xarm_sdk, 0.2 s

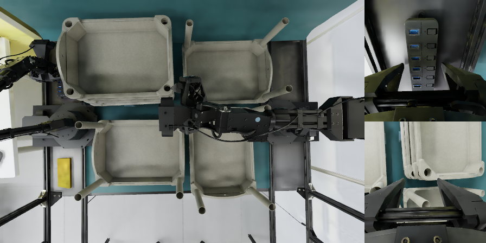R 69 13 311, 34 53 -78, 92 -2 39, 58. L 213 522 11, 0 1 -100, 1 -100 -1, 73. Camera -14 5 857, 3 -3 -100, -2 -100 3
right.set_servo_cartesian([68.6, 13.2, 310.9, 153.5, -29.4, 102.7])
right.set_gripper_position(665)
left.set_servo_cartesian([213.5, 522.2, 10.6, -179.2, -0.1, 0.3])
left.set_gripper_position(842)

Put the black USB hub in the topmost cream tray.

right.set_gripper_position(667)
left.set_servo_cartesian([213.3, 522.2, 10.5, -179.1, -0.2, 0.2])
left.set_gripper_position(384)
